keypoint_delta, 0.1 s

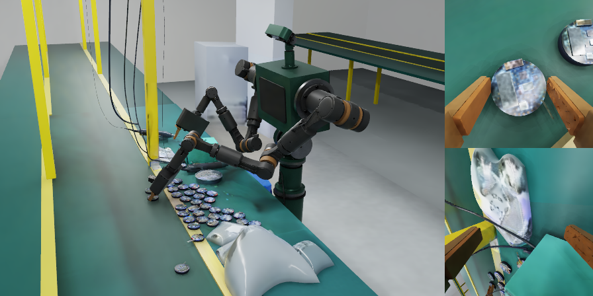R -200 750 2165, -52 83 -19, 79 55 27, 72. L -275 817 1683, -52 83 18, 31 -1 95, 45. Camera 832, 0 34 94, 100 0 0

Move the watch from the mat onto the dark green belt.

R500500502504502502497497499 L500501500499500495502500503
